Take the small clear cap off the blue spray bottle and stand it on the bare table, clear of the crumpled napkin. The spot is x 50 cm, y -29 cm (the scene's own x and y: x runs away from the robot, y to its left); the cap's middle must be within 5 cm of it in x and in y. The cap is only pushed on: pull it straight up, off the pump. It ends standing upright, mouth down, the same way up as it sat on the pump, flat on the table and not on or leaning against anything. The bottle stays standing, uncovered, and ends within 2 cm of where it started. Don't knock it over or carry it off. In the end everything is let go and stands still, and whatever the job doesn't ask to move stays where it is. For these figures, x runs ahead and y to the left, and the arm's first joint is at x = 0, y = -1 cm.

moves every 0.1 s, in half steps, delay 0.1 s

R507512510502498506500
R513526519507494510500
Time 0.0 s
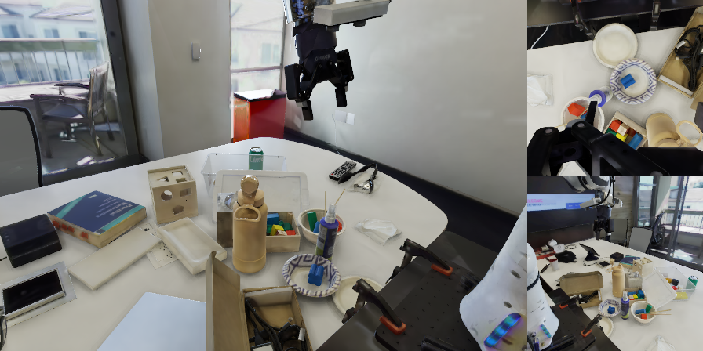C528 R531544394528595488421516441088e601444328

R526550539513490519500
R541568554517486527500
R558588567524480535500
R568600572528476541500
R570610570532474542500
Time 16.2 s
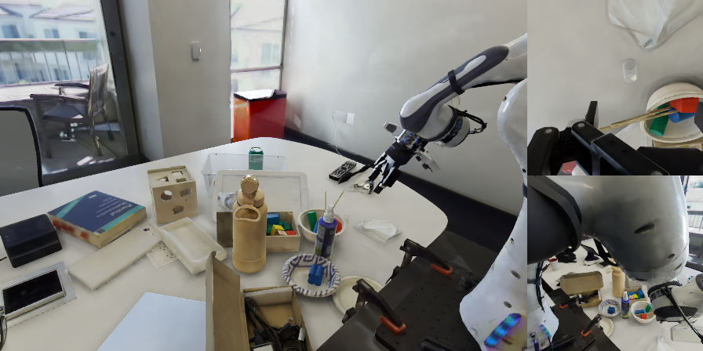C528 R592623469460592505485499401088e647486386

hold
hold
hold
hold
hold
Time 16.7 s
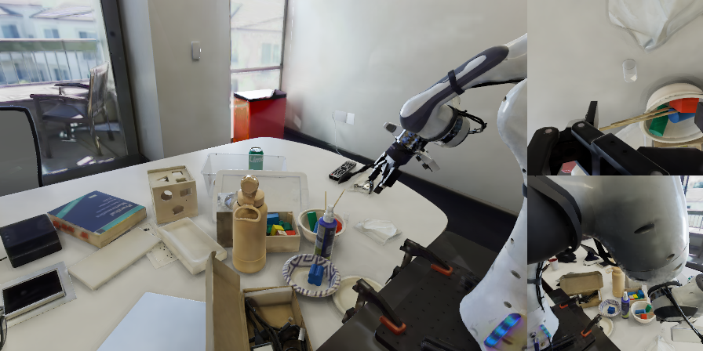C528 R592623469460592505486500401088e647486386

hold
hold
hold
hold
hold
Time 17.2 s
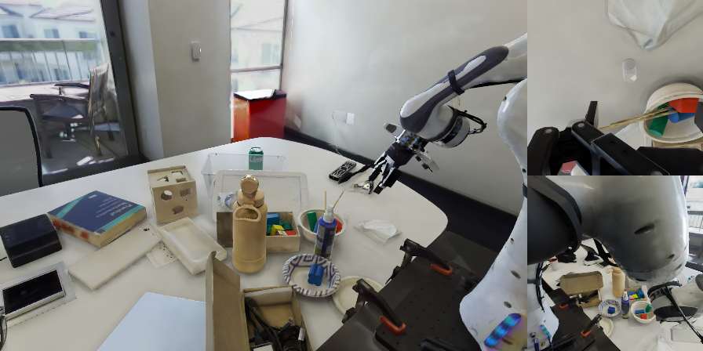C528 R592624469460592505486499401088e647486386

done
